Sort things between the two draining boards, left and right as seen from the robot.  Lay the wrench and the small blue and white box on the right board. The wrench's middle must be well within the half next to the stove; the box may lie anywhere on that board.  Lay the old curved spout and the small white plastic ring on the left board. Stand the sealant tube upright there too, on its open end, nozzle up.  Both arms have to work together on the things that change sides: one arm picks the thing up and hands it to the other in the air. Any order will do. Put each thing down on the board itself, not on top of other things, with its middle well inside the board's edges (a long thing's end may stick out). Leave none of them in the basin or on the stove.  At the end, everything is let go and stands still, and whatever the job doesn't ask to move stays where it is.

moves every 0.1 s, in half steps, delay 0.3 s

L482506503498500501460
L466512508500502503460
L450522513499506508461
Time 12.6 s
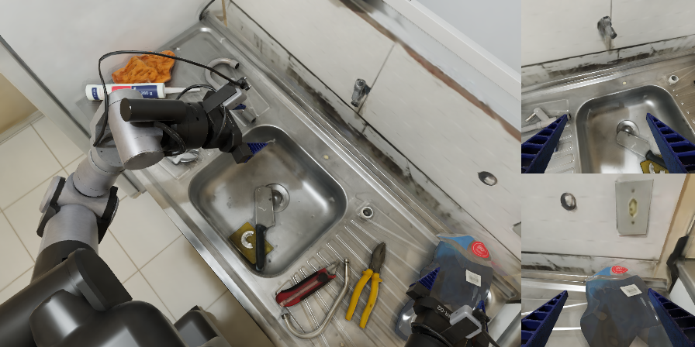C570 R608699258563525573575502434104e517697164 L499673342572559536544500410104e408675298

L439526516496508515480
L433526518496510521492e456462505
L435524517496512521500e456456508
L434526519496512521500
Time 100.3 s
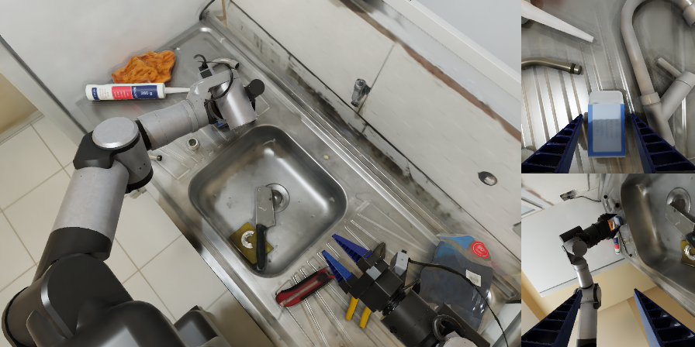C570 R537689280440516578481592467067e559671166 L471731384477587544589500546064e437653316

L500502500500500500495
L500500500500500500495
L500500500500500500492
L500500500500500500492
L500500500500500500492
L500500500500500500492
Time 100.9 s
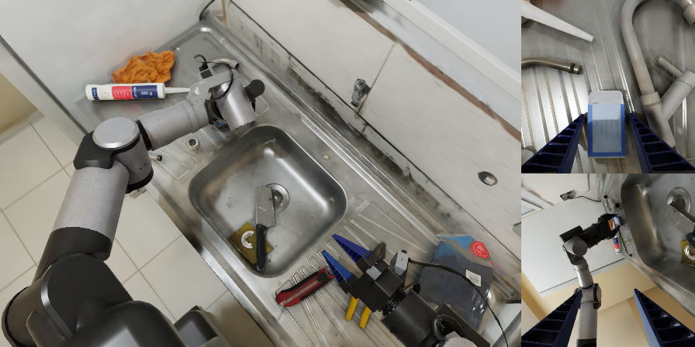C570 R537689280440516578481592467067e559671166 L471731384477587544589500546059e437653316

L500500500500500500492
L500500500500500500492
L500500500500500500492
L500500500500500500492
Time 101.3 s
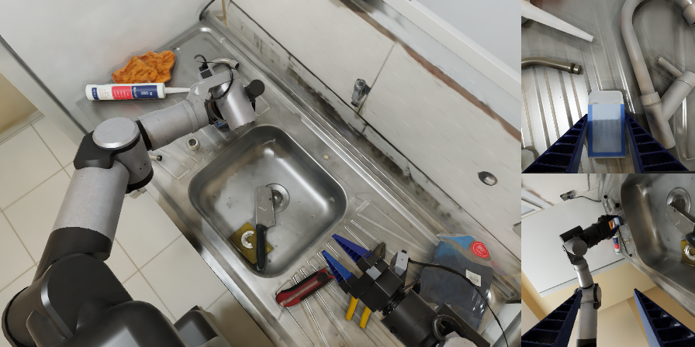C570 R537689280440516578481592467067e559671166 L471731384477587544589500546048e437653316

L500500500500500500495
L500500500500500500495
L500500500500500500506
hold
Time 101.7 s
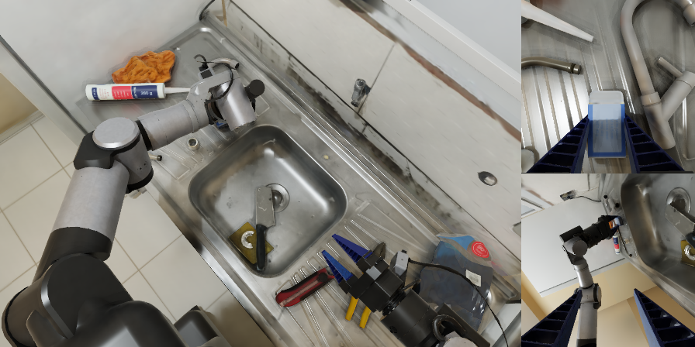C570 R537689280440516578481592467067e559671166 L471731384477587544589500546044e437653316

hold
hold
hold
hold
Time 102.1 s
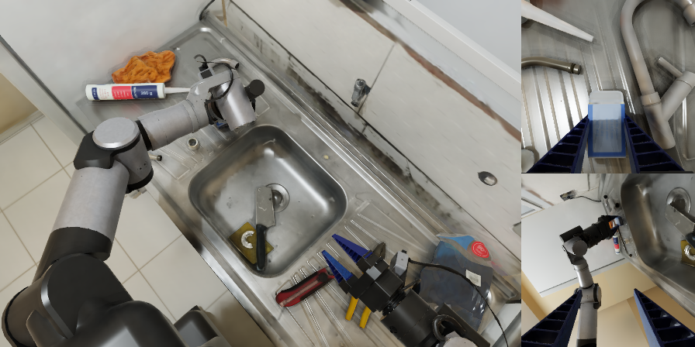C570 R537689280440516578481592467067e559671166 L471731384477587544589500546044e437653316

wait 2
L500482500
L500464500
L505446496
L512436489500502497500
L522440476499504488500
L526446465498504484500
L527456457494506479500
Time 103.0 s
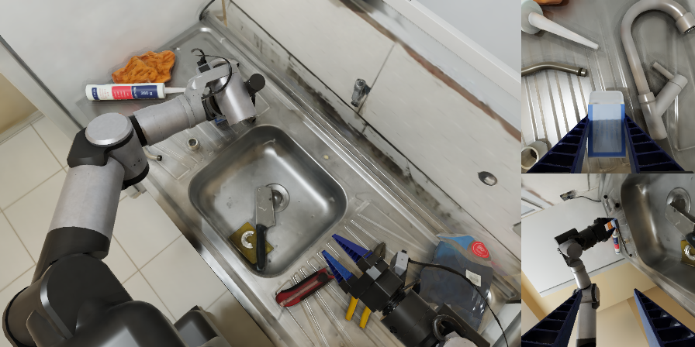C570 R537689280440516578481592467067e559671166 L471724383476587544589501546044e434650317

L532462453495508474500
L532466453496508471500
L536472448494510472500
L533474448494510472500
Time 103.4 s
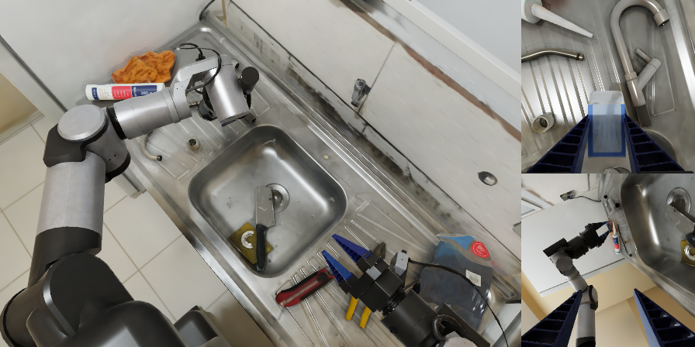C570 R537689280440516578481592467067e559671166 L476713376490590542590490543044e425644318

L535476446493510470500
L535478446496510471500
L533480445496508471500
L534482442494508472500
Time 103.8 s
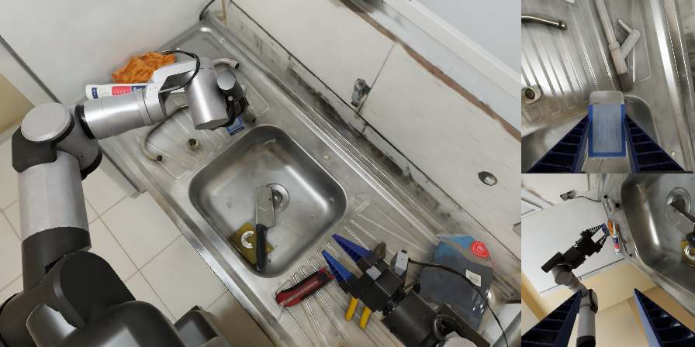C570 R537689280440516578481592467067e559671166 L483708365512592538588473538044e414640317

L535484444494510472500e460498483
L535486444494510472500e461502482
L534486442493508470500
L534486442493508470500
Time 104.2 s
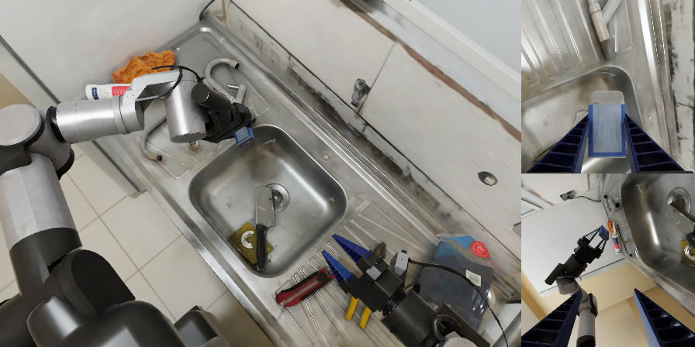C570 R537689280440516578481592467067e559671166 L491704354534588533583455534044e404636314

L534488442492510473500
L535490444492510473500
L537490442493508470500
L537490442494508472500
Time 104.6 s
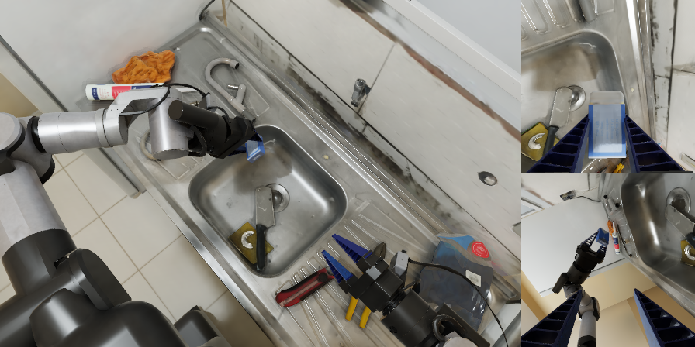C570 R537689280440516578481592467067e559671166 L499701342555580526573440531044e396637310

L537490442494508472500
L537490442493508470500e484556472
L537492442493508470500
L538490444493508470500
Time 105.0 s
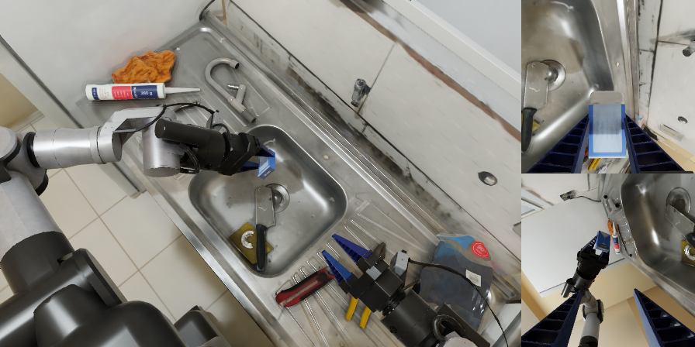C570 R537689280440516578481592467067e559671166 L507699330572567518561427530044e392643306

L537492442493510470500
L538494444493510470500
L538496444492508473500
L539496445492506473500
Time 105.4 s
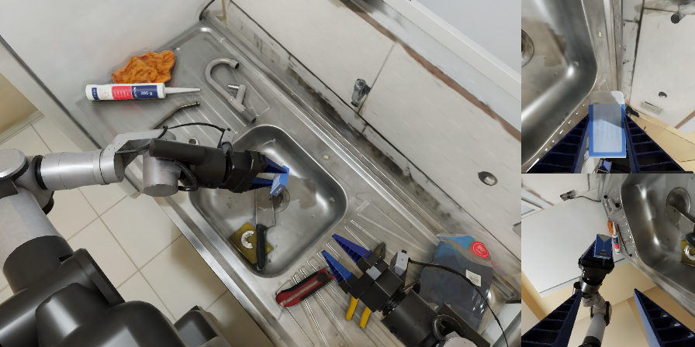C570 R537689280440516578481592467067e559671166 L515696318586550510546416530044e389654300

L540494447491508472500
L523500470494504485500
L517504480497502492500e512522493
L526496471497504490500
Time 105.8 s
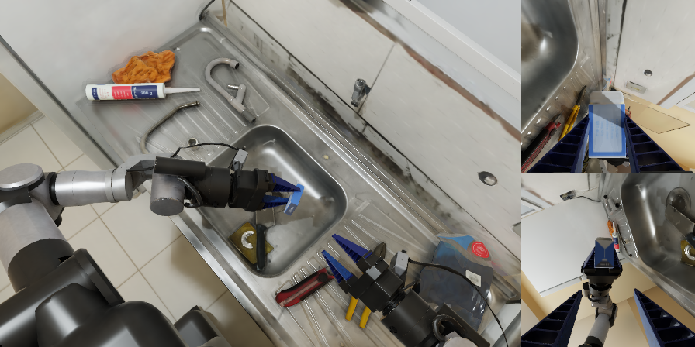C570 R537689280440516578481592467067e559671166 L523695306595531502529409531043e391662297

L526498471497502490500
L517498482498502491500
L513498488e510518493
L514500489e508538474
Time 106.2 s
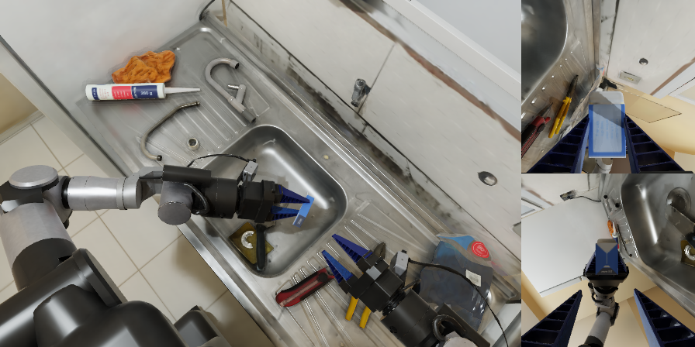C570 R537689280440516578481592467067e559671166 L528695300597523499522408533043e394666297

L513498490
L511496492
L510496493
L508496494
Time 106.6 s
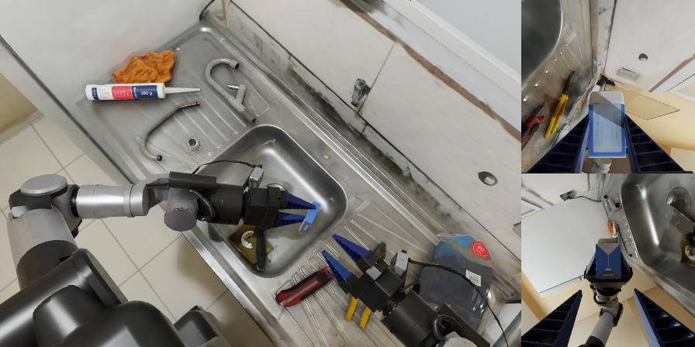C570 R537689280440516578481592467067e559671166 L531695297598521498520408533043e396671294

L507496492
L508496491499500498500
L508496494
L503498498
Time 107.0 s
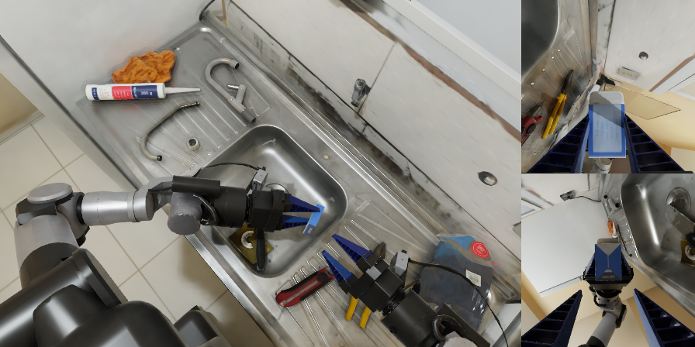C570 R537689280440516578481592467067e559671166 L533695295598520498520408533043e398675291

hold
hold
hold
R493504510498500501500
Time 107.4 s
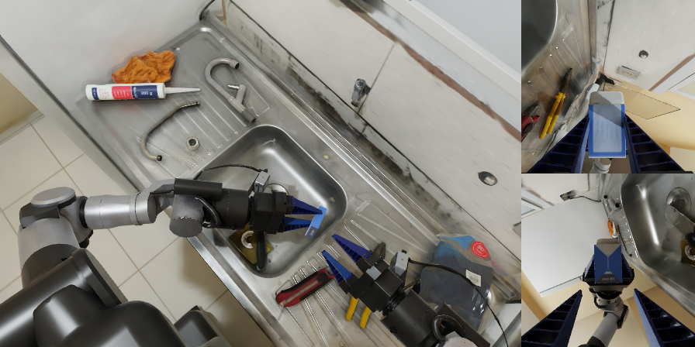C570 R537689280440516578481592467067e559672167 L534695294598520498519408533043e399677290

R488508521500498503500
R480510530
R479508528
R480504523
R483504518
R486504515
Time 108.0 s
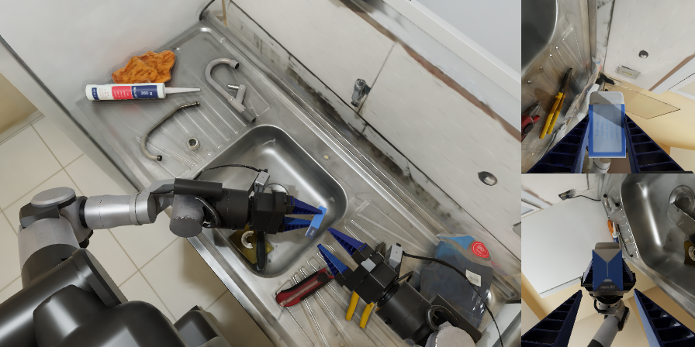C570 R534691284439515578480592466067e558672171 L534695294598520498519408533043e399677290

R490504513
R490504513
R490504513
R488502511
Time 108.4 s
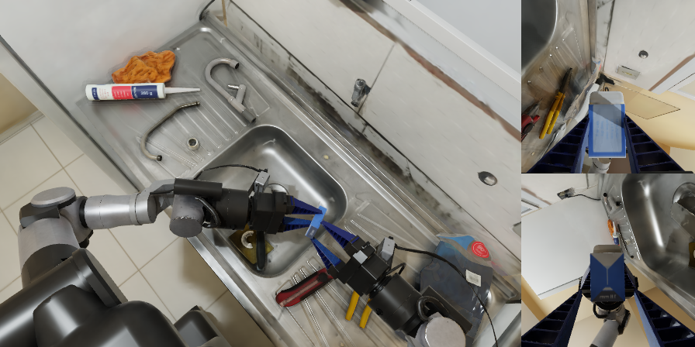C570 R531691288439515578480592466067e557673174 L534694294598520498519408533043e399677290

R492502509
R494502505500500500466
R497502502500500500466
R497500500500500500480
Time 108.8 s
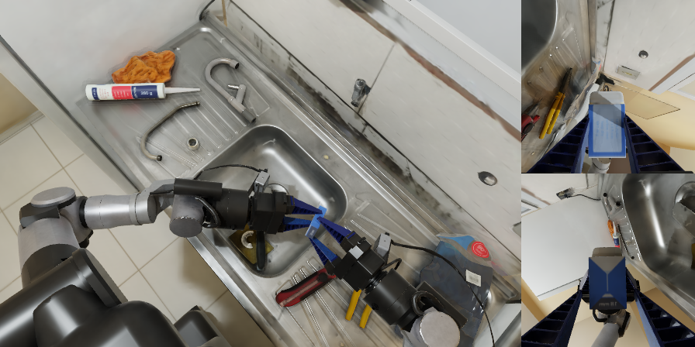C570 R530692290439515578480592466067e556673175 L534694294598520498519408533043e399677290

R497500500500500500491
R496500501500500500491 L500500500500500500506
R497500500500498500491
hold
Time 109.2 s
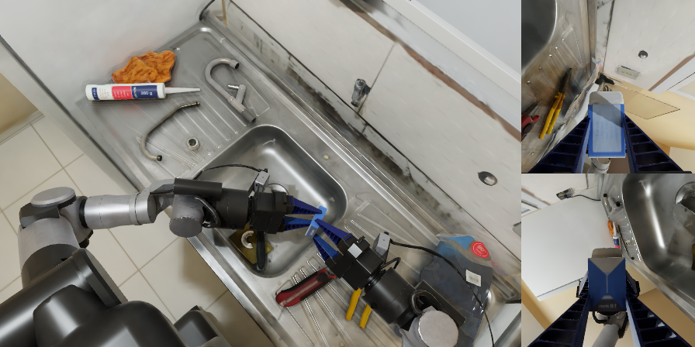C570 R530692290439515578480592467043e556674176 L534694294598520498519408533041e399677290

hold
hold
hold
hold
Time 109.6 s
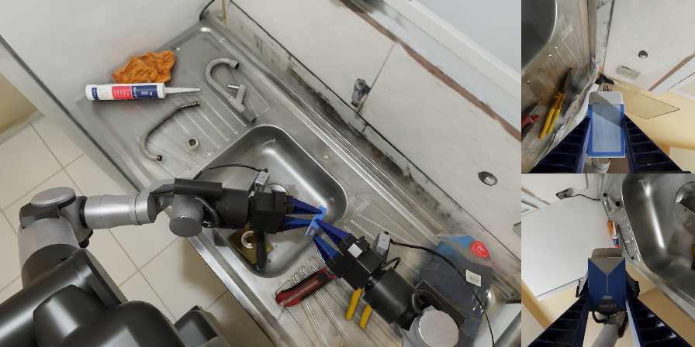C570 R530692290439516578481592466043e556674176 L534694294598520498519408534041e399677290

L500500500500500500528
L500500500500500500528
L500500500500500500517
hold
hold
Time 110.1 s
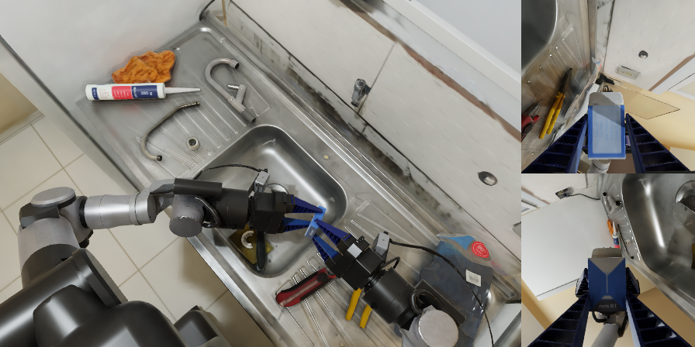C570 R529692290438515577481592466043e556674176 L534694294598520498519408534058e399677290

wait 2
R508498497 L483500508
R515498494 L468498517
R526500488 L451504525
R531500484 L449506526502502503500
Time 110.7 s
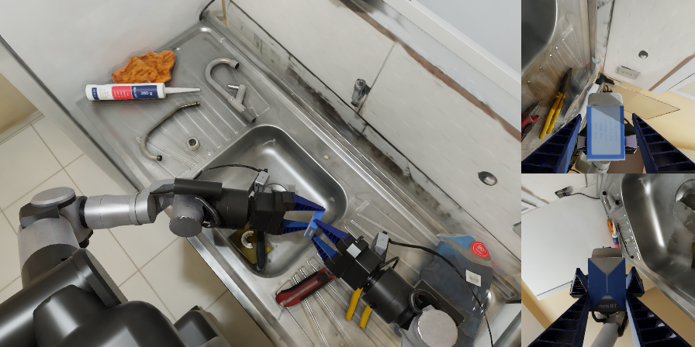C570 R529692290438515577481592466043e556673176 L533694295598519498519408534067e398674292

R520500490 L465508516
R521502492498502497490 L460508520506508505500
R529504486496500491490 L448508531509510508500
R529504486494498485490 L443508541516512515500
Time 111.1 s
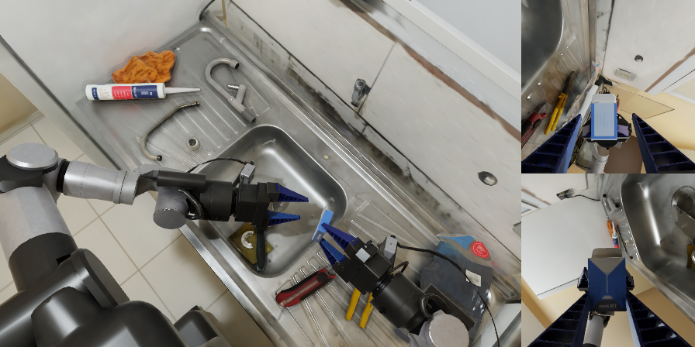C570 R533692288439516577481592466043e557672175 L525693299598520498519408534067e395653305

R523506490491498482490 L443508541519516518500
R515506494490498480490 L444506542520518520500
R515506494490498480490 L444506545522518523500
R514506492490498480490 L447504545524518522500
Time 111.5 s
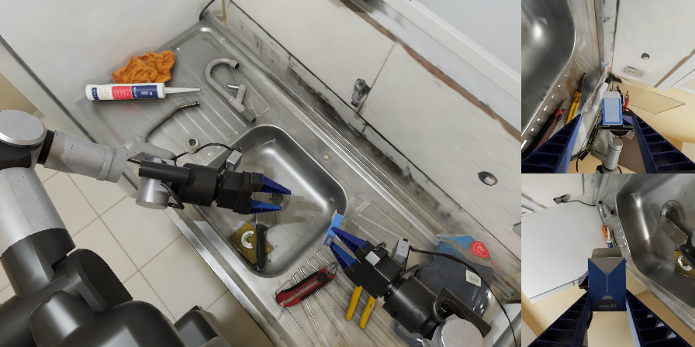C570 R539693285440523577488592463043e560669174 L514694305596527491528407524067e397633310

R514508492490498480490 L447504545523518520500
R512508493491498482490 L445504547522518519500
R514510495491498482490 L446504548523518520500
R514512495492498479490 L446504548521518522500
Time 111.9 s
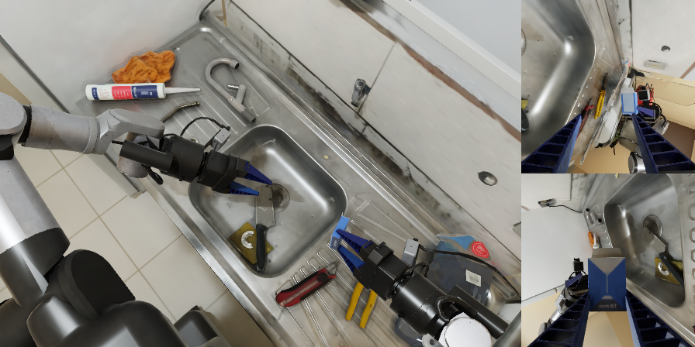C570 R543694284444538574502590456043e564663173 L503695313588544483545411505067e397619310

R514510495492498479490 L446502548523518520500
R512510496490498480490 L447502550523518520500
R513512498490498480490 L448502547522520519500
R512514496490498480490e505486506 L449500549522520519500
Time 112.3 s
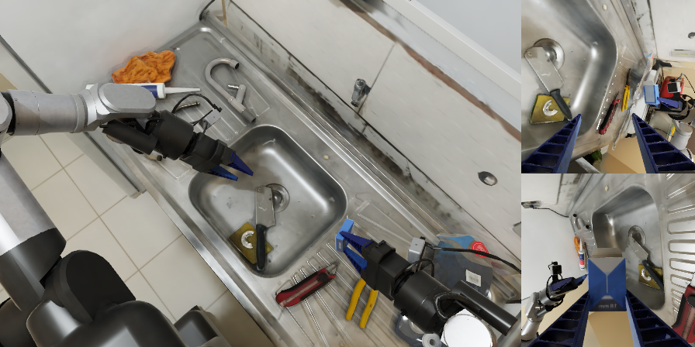C570 R546697283450550570516585451043e567657173 L491697321577560479558420484067e397613308

R512514496490498480490e503488508 L447500550523518520500
R509510498491498482490 L449500549523518520500
R507514500491498482490 L448502547520518520500
R510518497490498480490 L451500547522518519500
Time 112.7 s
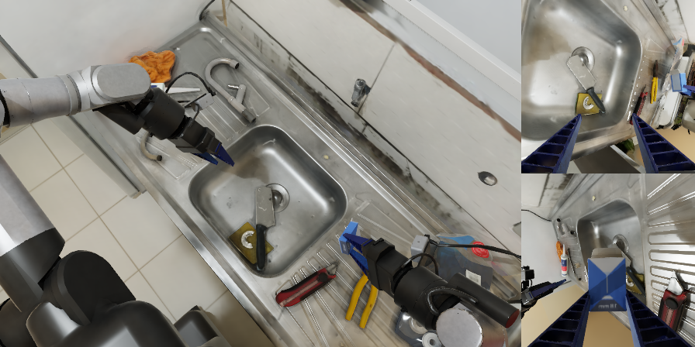C570 R549700282458562566529578444043e568653174 L479698330563574478565434462067e397611308

R510516497490498480490 L449502546522518519500
R508516497492498479490 L449502546520518520500
R508516497492498479490 L449502546520520520500
R506516498491498482490 L453502543522520519500
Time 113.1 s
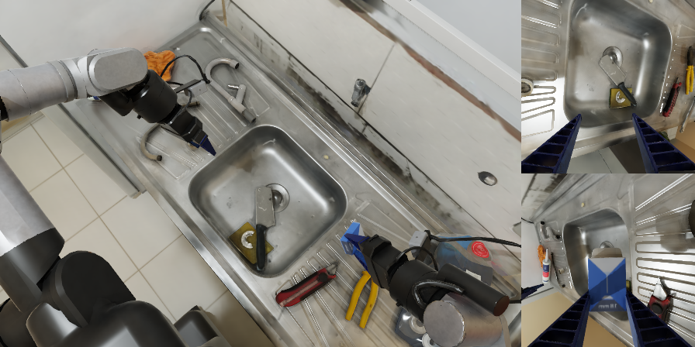C570 R552702282467572561540569440043e569649177 L467699340548586483567452443067e398611308

R506518498491498482490 L451504545522518519500
R503520498490498480490 L448502544520518520500
R502518499490498480490 L449502546520520520500
R502518499491496482490 L451504545520520520500
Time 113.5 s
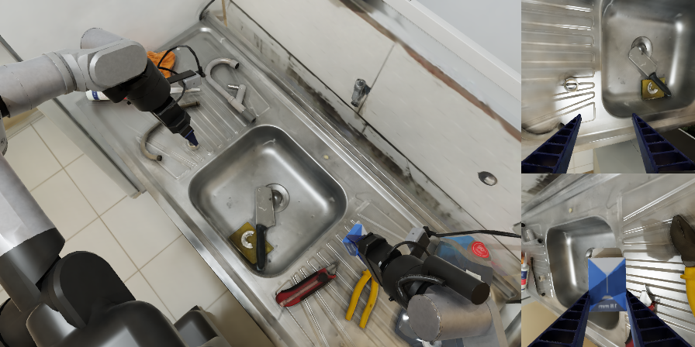C570 R554706282478580556550558436043e570646180 L456700349532594491563472428067e398611308

R502518499490496480490 L450504543520518520500
R503518500488498481490 L450504543522520519500
R500518500491498482490 L450506543522520519500
R504520499490498480490 L446508541520520520500
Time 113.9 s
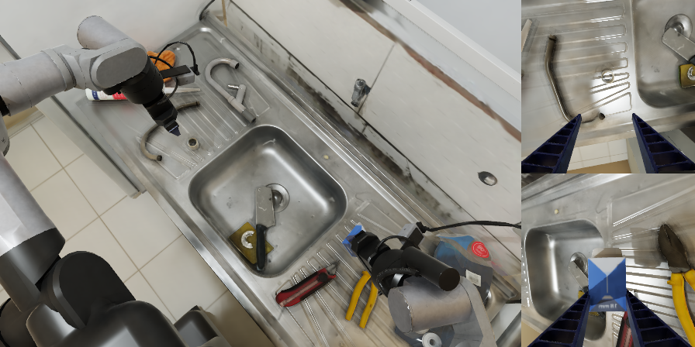C570 R556709282490586550559546433043e569643184 L445701358516599503554493416067e398611308

R500520497490498480490 L446508541520520523500
R500518500491498482490 L447508543520518523500
R500520497490498480490 L450508540520520520500
R502520499490498480490 L446508541520520520500
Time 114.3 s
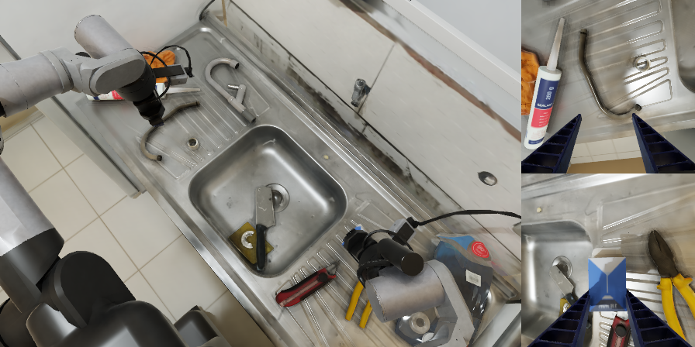C570 R557713282502590543565532431043e568642190 L434702368503598517540515410067e398610307

R500520500490498480490 L446510541518520521500
R502520499490498480490 L447512540518518521500
R502520499490498480490 L447512540517518520500
R503526498491500484490e482518526 L451512537514514515500
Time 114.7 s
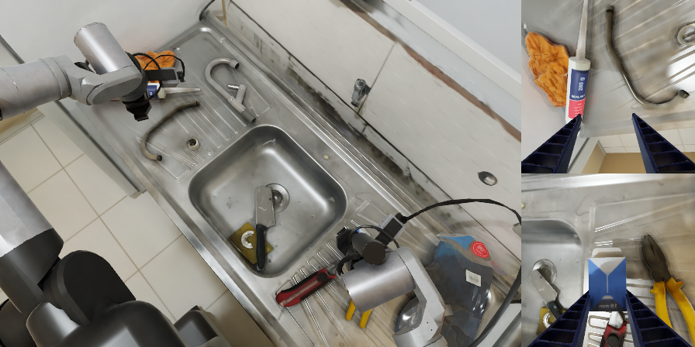C570 R557717282515591537570517430043e566641196 L423703378492594533523534409067e397609307

R502526499494500489490e486522518 L457512533510508510500
R500524497497500492490 L466510528506506508500
R499526498 L477512520504504505500
R499530496 L482510516
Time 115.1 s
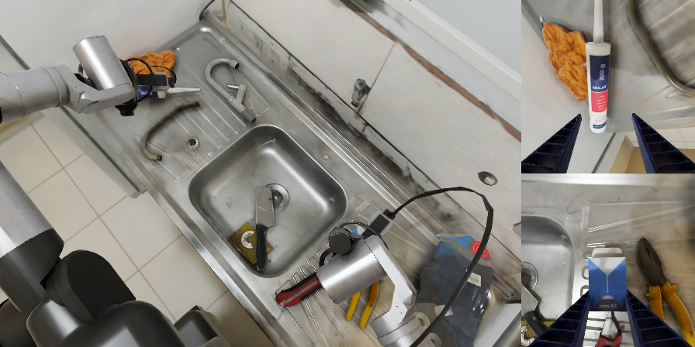C570 R558721282527591532572504430043e562643202 L413705386485588545508547412067e397609307

R500526497 L484508512
R500520497 L488508511
R499516498 L492508509
R499516498 L494506505501502502500
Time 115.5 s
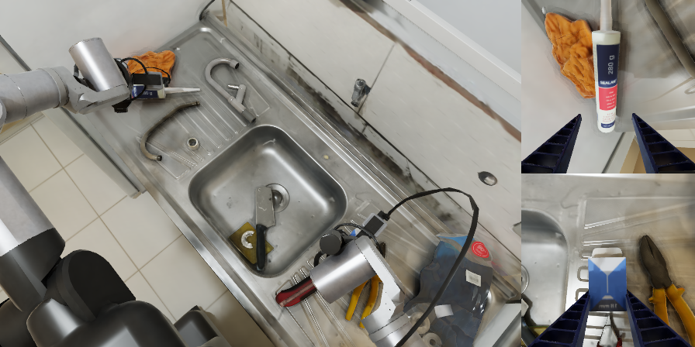C570 R558726282529590531572501430043e561646203 L408707390484586548504549413067e397611307

R499514498 L492504506
R500514497 L494506505
R499514498 L492506506
R499512498 L494506505
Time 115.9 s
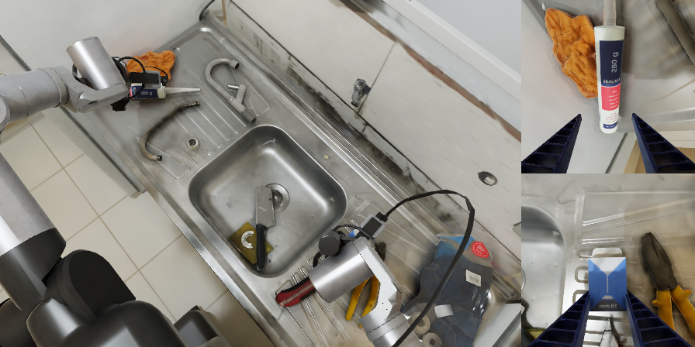C570 R558729282529590531572501430043e560647203 L407708392483586549503550413067e397613308

R499506498498500501521 L496504501
R500504497497500500521
R499502498500500500513
hold
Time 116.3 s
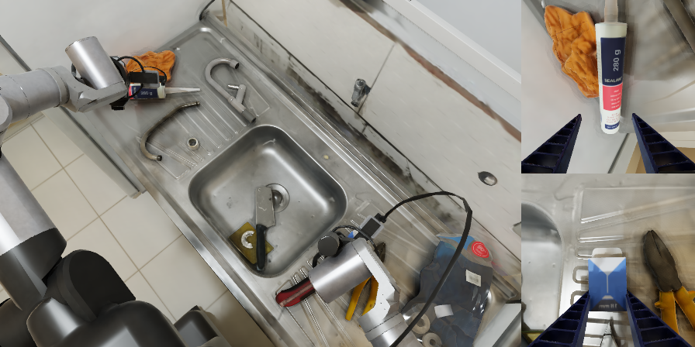C570 R558731282529591531572501430046e560648204 L406708393483586549503550413067e397613308

hold
hold
hold
hold
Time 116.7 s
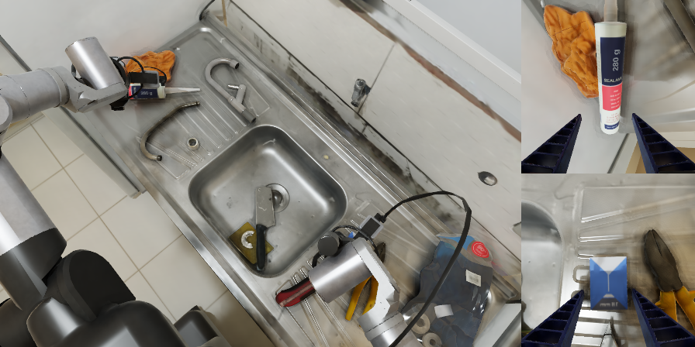C570 R558731282529591531572501431062e560648204 L405709393483586549503550413067e397614308

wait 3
R500480500 L501528512500502497495
R500460500 L500554520500506497495
R499460506 L495548516499504498495
R498466504 L492532519
R498470501 L492530523
R500470503 L496530518
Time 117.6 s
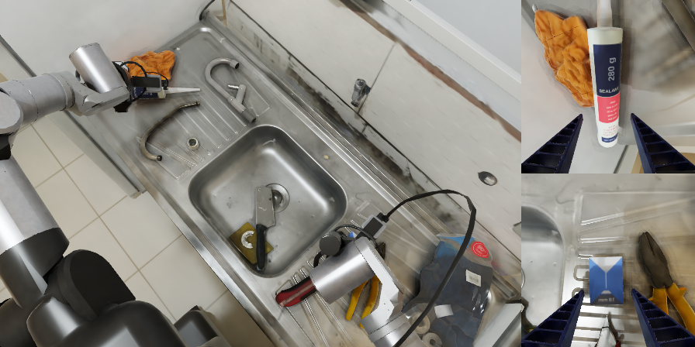C570 R558727281529591531572501430062e561646203 L406716395486586549501549413063e398619310

R500476503 L496520518
R500480503 L498514517
R498484501 L500512513
R498486501 L500510510
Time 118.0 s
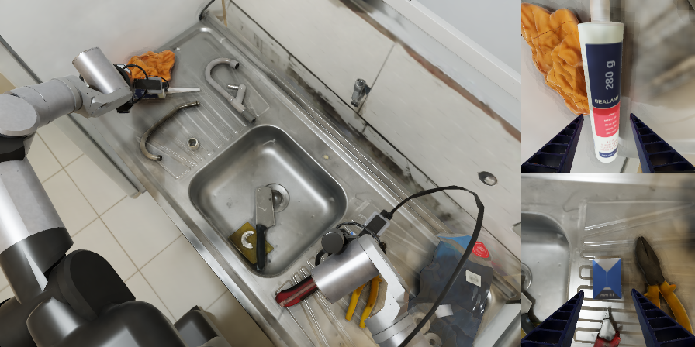C570 R558721281529591531572501430062e562643203 L404722398486586548501549413062e399626312

R498488501 L502508509
R500488503 L502506509
R500488503 L502508509
R498488501 L499508508
